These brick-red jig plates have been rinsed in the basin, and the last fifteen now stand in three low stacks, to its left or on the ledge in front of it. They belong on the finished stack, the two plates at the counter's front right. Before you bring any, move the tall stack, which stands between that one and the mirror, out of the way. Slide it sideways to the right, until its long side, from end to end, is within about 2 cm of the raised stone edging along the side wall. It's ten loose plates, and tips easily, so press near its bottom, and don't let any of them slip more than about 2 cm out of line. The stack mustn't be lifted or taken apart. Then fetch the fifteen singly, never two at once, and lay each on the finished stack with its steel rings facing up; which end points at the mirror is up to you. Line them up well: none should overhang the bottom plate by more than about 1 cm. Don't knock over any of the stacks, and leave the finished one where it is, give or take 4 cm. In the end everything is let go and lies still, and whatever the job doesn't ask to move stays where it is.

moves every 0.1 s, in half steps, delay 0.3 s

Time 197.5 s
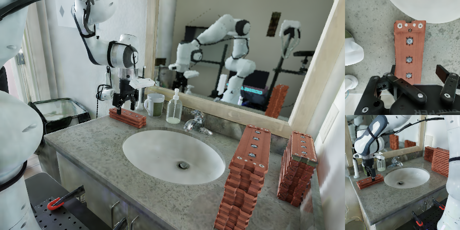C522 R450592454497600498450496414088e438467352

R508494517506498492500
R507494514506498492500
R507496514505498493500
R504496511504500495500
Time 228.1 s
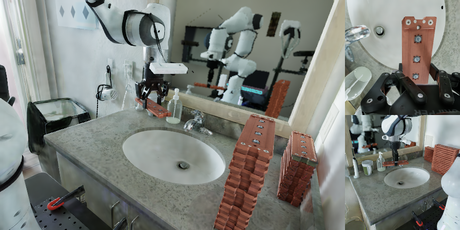C522 R488562414500600500414500448061e431453318

R585424378497572501490
R590426377497570501490
R594428377496570498490
R598430374496570498490
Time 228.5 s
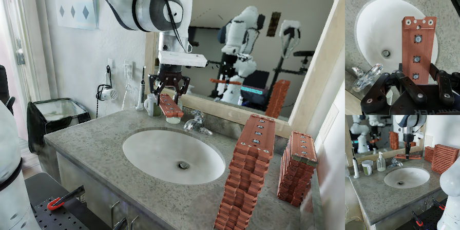C522 R502552395500600501402500480061e427452308

R602430374494570498490
R607432374492566499490
R611434374492562499490
R615440375491552501490
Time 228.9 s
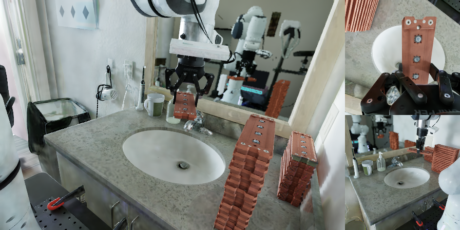C522 R516544376499600503401499514061e424452302

R617446374491544501490
R617460380489534500490
R614474388488524502490
R599494407488514502490
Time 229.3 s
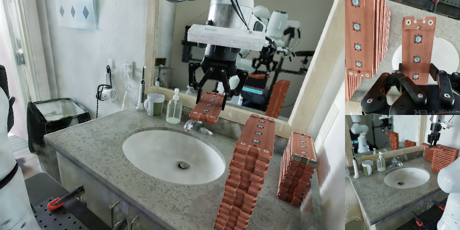C522 R531537356500600505408498539061e424452301

R588510422488506503490
R567520450488502503490
R552524470488502502490
R540512487491502501490
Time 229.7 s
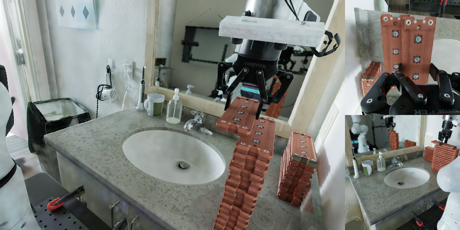C522 R543536340501600505412498548061e428452302

R535500493492500499490
R533498495493500497490
R533498495493500497490
R533498495493500497490
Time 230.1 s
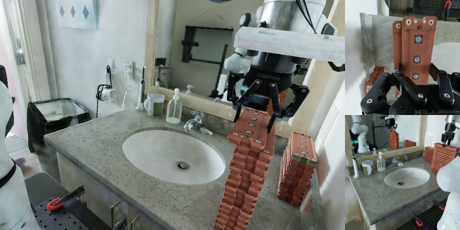C522 R546539337499600503413498549061e432452303

R531498494493500497490
R528496495492500499490
R521496496
R512496497
R503496497
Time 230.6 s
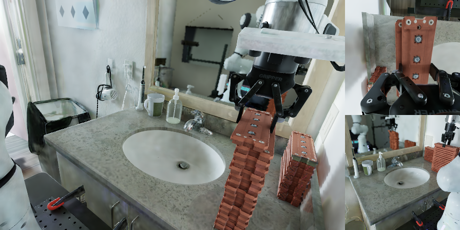C522 R548539336500600501412499548061e433452304

R496498498
R492498499
R490498498
R490498498
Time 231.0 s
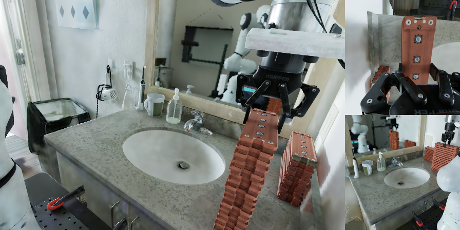C522 R551539336501600500412501548061e436453305

R492498499
R492498499
R494498499
R494498499
R494498499
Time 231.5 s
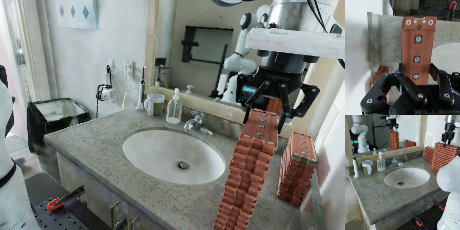C522 R550539336500600499412500548061e436453305

R496498500
R496496500
R497498501
hold
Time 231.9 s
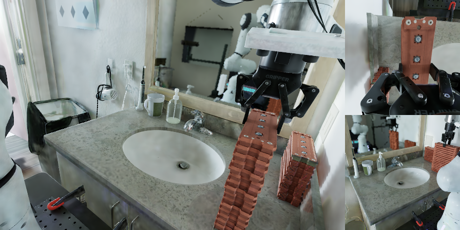C522 R550539336500600499412500548061e436453305

hold
hold
hold
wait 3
R499502502503500499514
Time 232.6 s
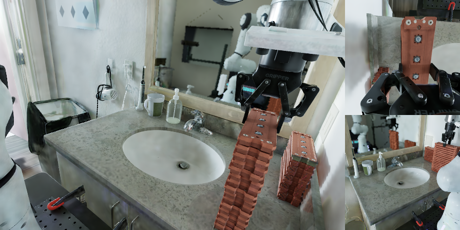C522 R550539336500600499413500549061e435453305

R499502502503500499513
R499502502503500499513
R499502502503500499507
R499506502
R501508503
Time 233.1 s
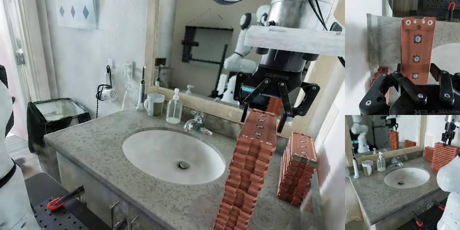C522 R550538336500600499413500549074e435452305

R503506503
R503504503
hold
hold
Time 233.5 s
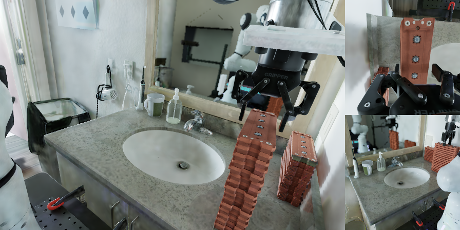C522 R549539336500600500413500549074e434452305

hold
R501488503500500500514
R501476503500500500514
R497448503500500500511
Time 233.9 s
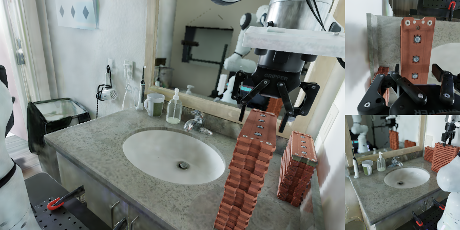C522 R549539336501600500413501549074e434452305

R493420506
R476398516
R462384523
R450398531
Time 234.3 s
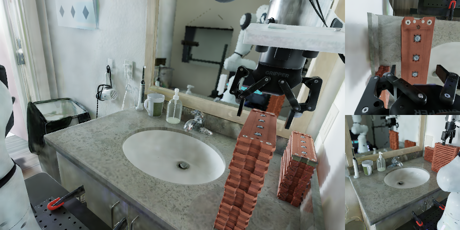C522 R550535336502600501413501549088e433452304

R445414531
R451446527496500505500
R459468519496500505500
R475484509494500504500
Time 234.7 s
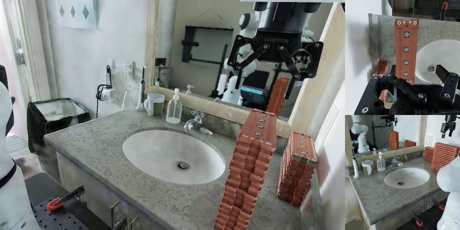C522 R544520340502600502412501548088e429452302

R484492502494500504500
R488494497494502504500
R489496495494502504500
R491496496494502504500
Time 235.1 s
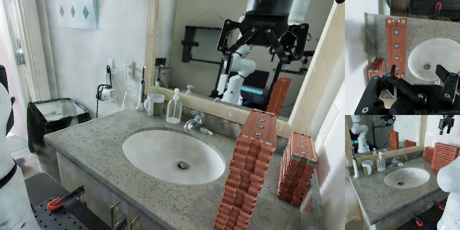C522 R540517343502600502412501548088e426452301

R491494496494500504500
R493494495
R500492496
R502492494
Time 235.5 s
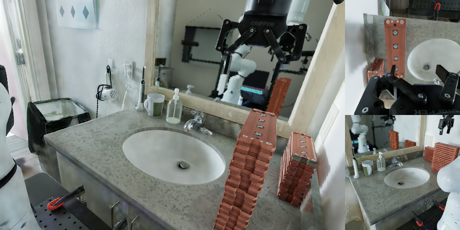C522 R539517343501600502412500548088e426452301

R504494495
R503498497
hold
R504502502
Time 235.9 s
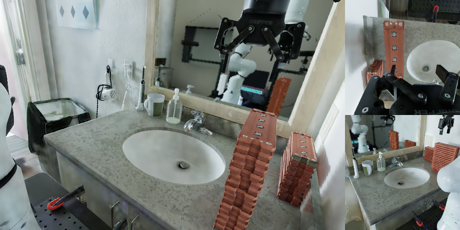C522 R539516343500600500412500548088e426452301

R504502502
R504502502
R504502502
hold
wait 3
